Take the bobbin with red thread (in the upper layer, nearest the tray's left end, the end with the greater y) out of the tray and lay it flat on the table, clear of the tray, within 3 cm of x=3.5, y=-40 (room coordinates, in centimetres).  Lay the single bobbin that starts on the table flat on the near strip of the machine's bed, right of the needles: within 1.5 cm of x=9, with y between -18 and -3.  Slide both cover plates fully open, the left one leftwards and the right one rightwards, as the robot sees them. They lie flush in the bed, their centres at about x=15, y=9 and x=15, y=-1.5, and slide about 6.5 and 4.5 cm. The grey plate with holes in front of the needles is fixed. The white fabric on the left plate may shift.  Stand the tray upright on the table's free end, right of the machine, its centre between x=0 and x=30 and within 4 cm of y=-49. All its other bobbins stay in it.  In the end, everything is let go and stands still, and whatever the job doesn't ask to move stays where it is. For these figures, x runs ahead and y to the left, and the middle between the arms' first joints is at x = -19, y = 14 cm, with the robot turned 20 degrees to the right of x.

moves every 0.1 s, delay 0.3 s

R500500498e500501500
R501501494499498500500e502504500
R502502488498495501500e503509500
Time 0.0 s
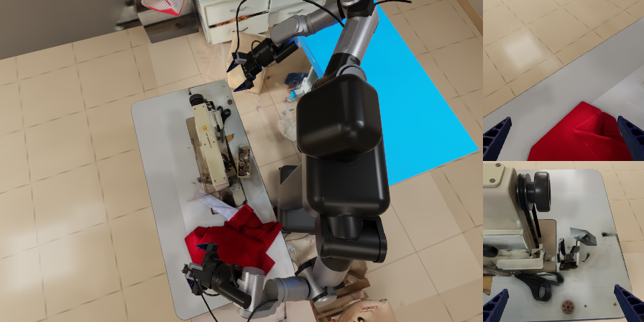C574 R484731405423558475469499595104e590646414 L451733217423560523530502595103e562718202

R503504481497493501500e504513501
R504506475497491501500e504517501
R505508468496489500500e504522501
R506512461496488500500e502527501
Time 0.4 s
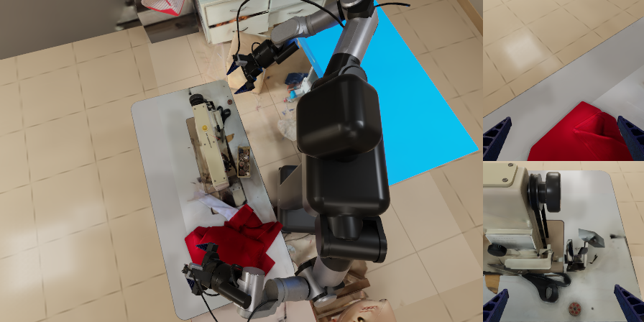C574 R484732401424558470464500593104e590649414 L451733217423560523530502595103e562718202

R506514455496485500500e499530501
R509517448495483499500e495534501
R509519445496481498500e491536500
R511521441497480497500e485538499
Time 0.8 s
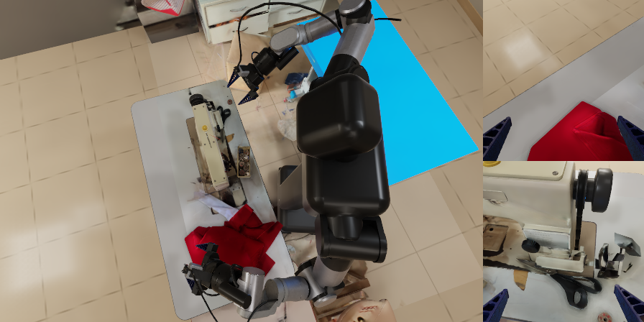C574 R487736386431556455448505585104e591658415 L451733217423560523530502595103e562718202

R511522440499479497500e480538498
R512522440501477497500e475537496
R512521443503476498500e470535495
R512522448505476498500e467532493
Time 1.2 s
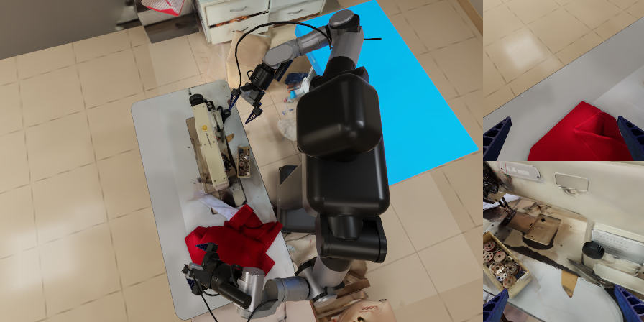C574 R492745363449556435427510567104e587673414 L451733217423560523530502595103e562718202

R511522454507477499500e464528492
R508520461509479500500e462523491
R505518468511480500500e462519490
R503516474512482501500e463515489
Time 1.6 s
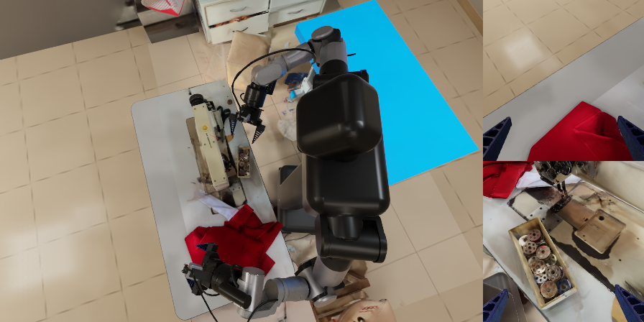C574 R498755341475562426408510539104e574687412 L451733217423560523530502595103e562718202

R499513481511485503500e467510490
R498510486510487503500e471507490
R497508491509489502500e475505491
R497505494507492502500e481503493
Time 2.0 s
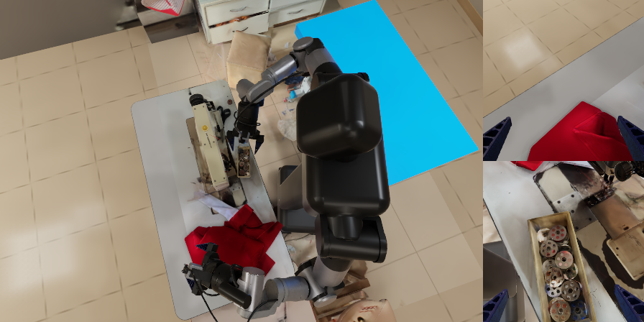C574 R500763330494574433401505514104e560694408 L451733217423560523530502595103e562718202

R497503497505496502500e490501496
R499501498e496500499
hold
hold
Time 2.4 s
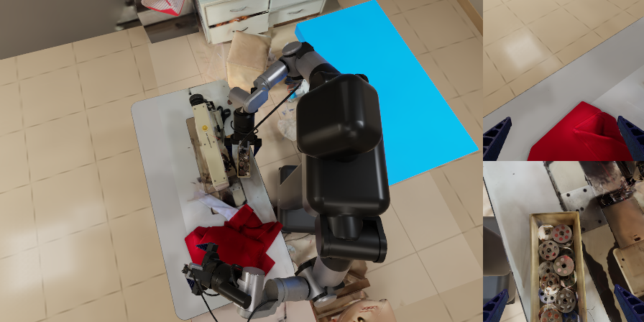C574 R499766326500582442400500501104e551696405 L451733217423560523530502595103e562718202

hold
hold
R501504498500500500476
R501508495500500500476
R501509493499500499486
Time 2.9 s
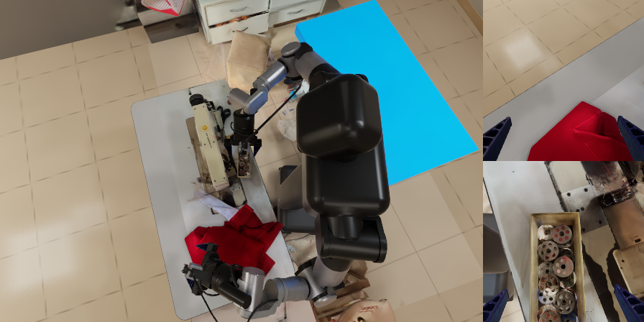C574 R499766326500582443400500500104e550696404 L451733217423560523530502595103e562718202

R501508495
R500507496
R500507496
R500506496
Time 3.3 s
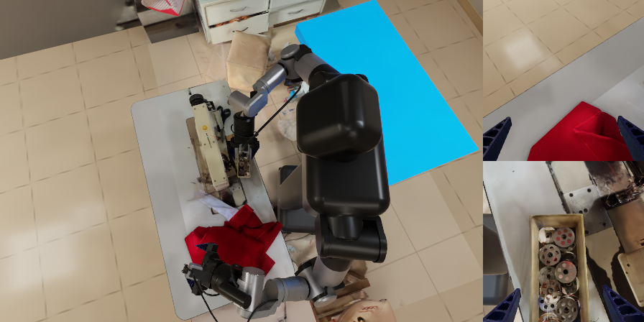C574 R500769324501582443400500499081e550698403 L451733217423560523530502595103e562718202

R500505496
R500505496
R500505497
R500504498
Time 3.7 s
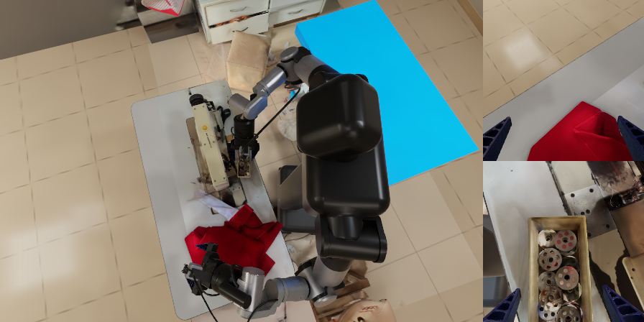C574 R500771323501582443400501499081e549699401 L451733217423560523530502595103e562718202

R500504498
R500503497
R500503498
R500503498
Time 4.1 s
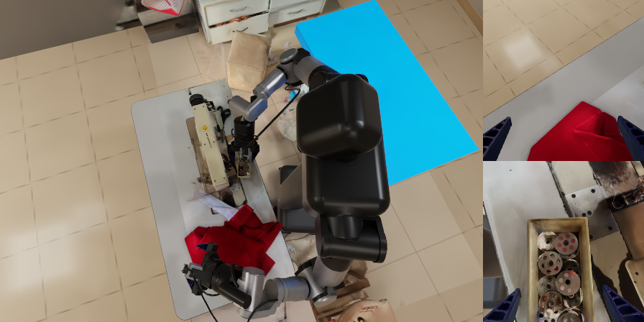C574 R500773322501582443400500499081e549701401 L451733217423560523530502595103e562718202

R499503498
R500503498
R499503498
R500504498
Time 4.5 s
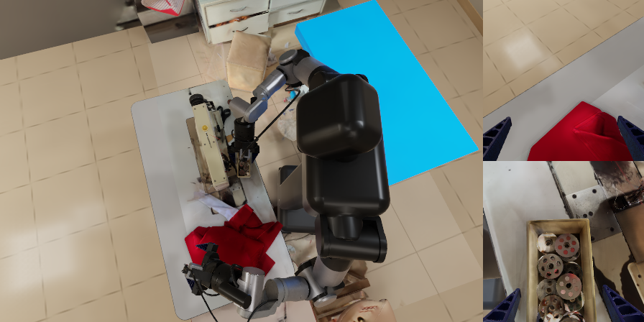C574 R500774321501582443400501499081e549701400 L451733217423560523530502595103e562718202

R500504498
R500503498
R500503498
R500502499
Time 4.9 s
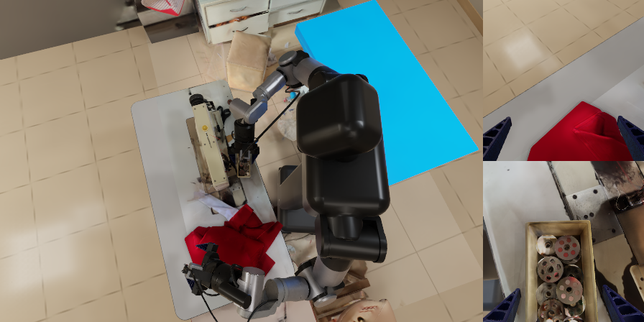C574 R500775320501582443400500499081e549702399 L451733217423560523530502595103e562718202

hold
hold
hold
hold
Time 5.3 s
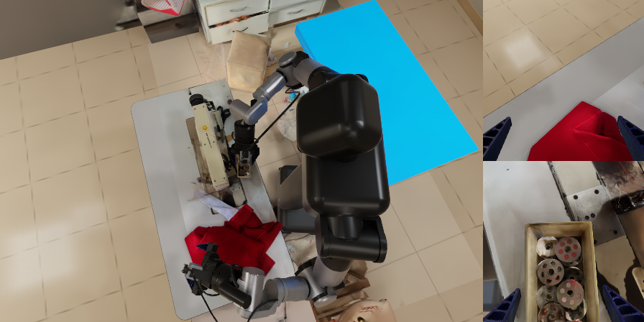C574 R500776319501582443400500499081e549703399 L451733217423560523530502595103e562718202

R500501500500500500460
R500501500500500500460
R500500499500500500460
R500500500500500500460
R500500500500500500460
R500500500500500500460
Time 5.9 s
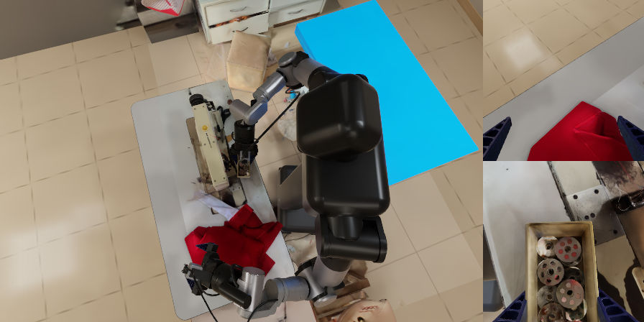C574 R500776319501582443400500499062e549703399 L451733217423560523530502595103e562718202

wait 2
R500495503
R499490506
R499487508
R499487508
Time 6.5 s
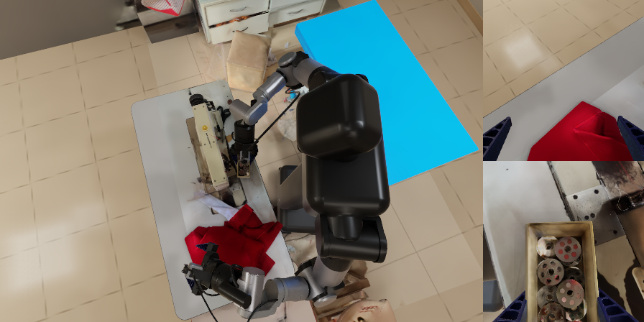C574 R500776319501582443400500499061e549702399 L451733217423560523530502595103e562718202

R499486508
R499486508
R499487508
R500487508
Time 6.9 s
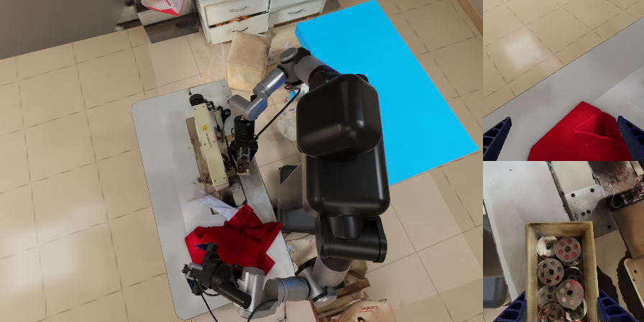C574 R500771323501582443400500499061e549700401 L451733217423560523530502595103e562718202

R500490506
R499494508500502500490
R499496512500504500490
R498495514500505500490
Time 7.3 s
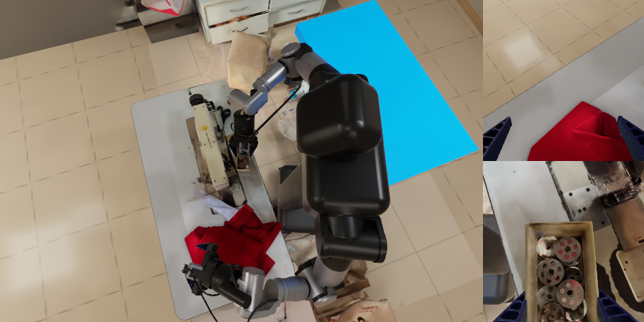C574 R500767326501582443400500500061e550696404 L451733217423560523530502595103e562718202

R497495513500505500490
R497495513500505501490
R497495513499505500490
R498495513499505500490
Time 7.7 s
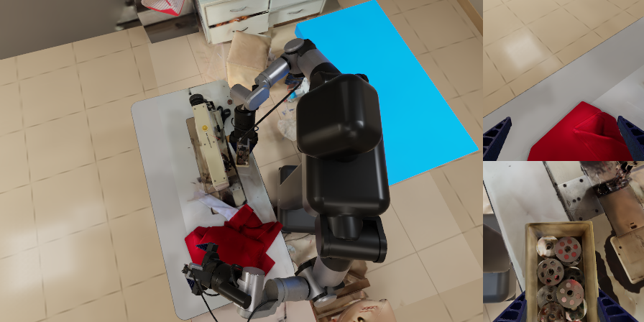C574 R499765331498582443400501505061e553694407 L451733217423560523530502595103e562718202

R497495514500505500490
R498495513500505500490
R496496513500505501490
R497497513500505500490
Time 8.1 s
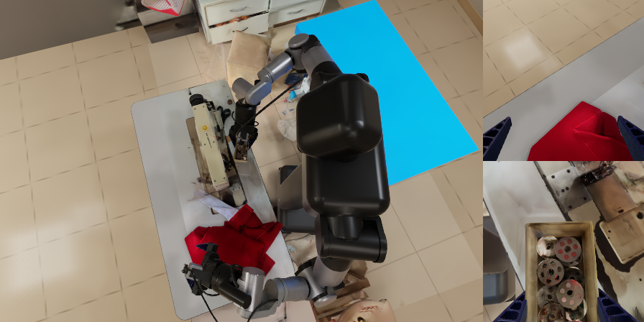C574 R498764337493582443401500512061e556691409 L451733217423560523530502595103e562718202

R497496513500505500490
R496496514500505500490
R496496514500505500490
R496497514500505500490
